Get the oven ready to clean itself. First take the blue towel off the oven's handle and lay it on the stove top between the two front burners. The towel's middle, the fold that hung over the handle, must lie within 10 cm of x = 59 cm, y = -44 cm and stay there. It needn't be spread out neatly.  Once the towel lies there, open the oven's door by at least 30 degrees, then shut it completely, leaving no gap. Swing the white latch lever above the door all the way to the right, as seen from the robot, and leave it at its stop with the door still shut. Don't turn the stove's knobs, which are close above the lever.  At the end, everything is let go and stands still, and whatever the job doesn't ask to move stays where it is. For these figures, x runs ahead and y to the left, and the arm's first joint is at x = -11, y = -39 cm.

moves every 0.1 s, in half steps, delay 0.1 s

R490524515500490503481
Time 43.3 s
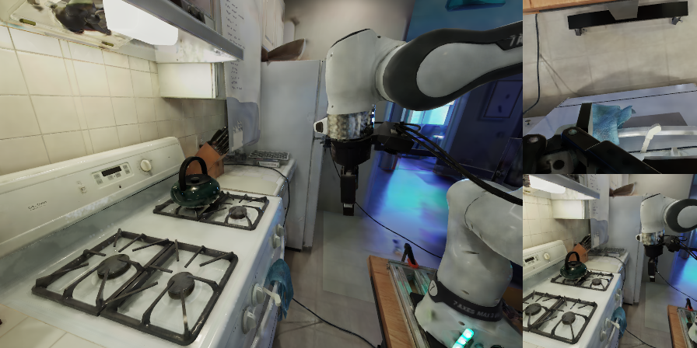C519 R559560360520598504461512409086e662479331

R479550528500478506481
R473562536498474507483
R471574546498468507493
R470578550500466508500
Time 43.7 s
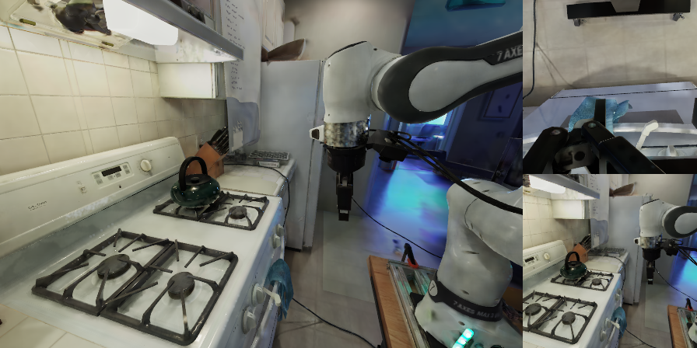C519 R556567364517598505469510405068e660478332

R471572546500466508500
R471574546500464508500
R469574546498462510500
R469568543498466510500
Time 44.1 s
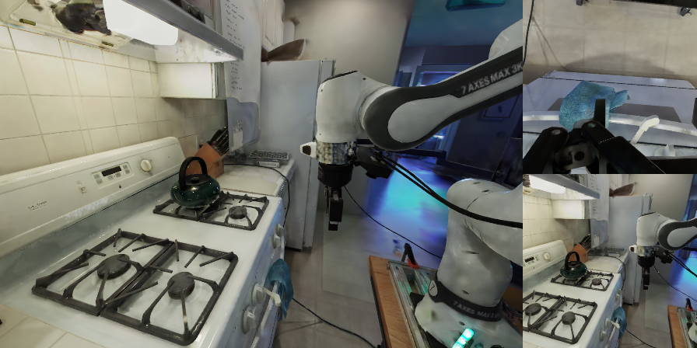C519 R552578370511599507485509402068e655476335

R469572543498464510500
R466576543500464508500
R467570538500466508500
R466574540500464508500
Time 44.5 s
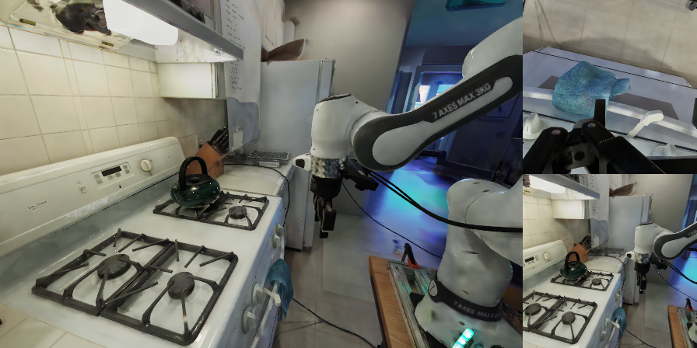C519 R547590377505600508502508400068e648474339

R463576542500462508500
R467570541500466508500
R466574543500464508500
R464578544500462508500
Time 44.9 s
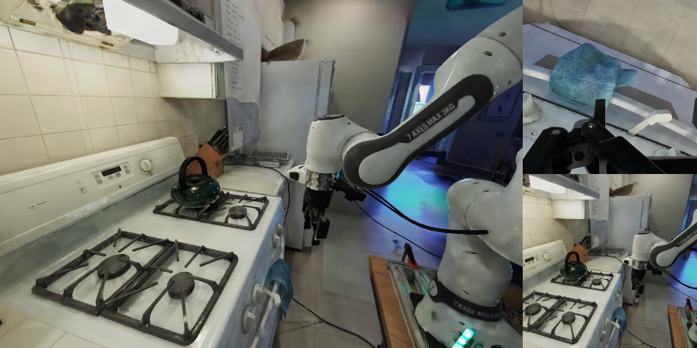C519 R544599382500600508515507401068e639472344

R466572540500466508500
R466576543500464508500
R464574541500464508500
R463570540500466508500
